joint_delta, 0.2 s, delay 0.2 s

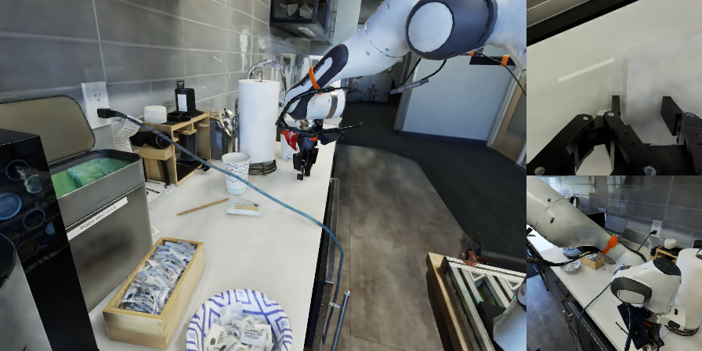R joints -23 40 -20 -93 18 130 -33, 520 -441 13, -2 2 -100, 32 95 1, 47. Camera 370 478 403, 29 -87 -40, -94 -34 6

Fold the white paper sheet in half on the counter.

R502493500485502519497453
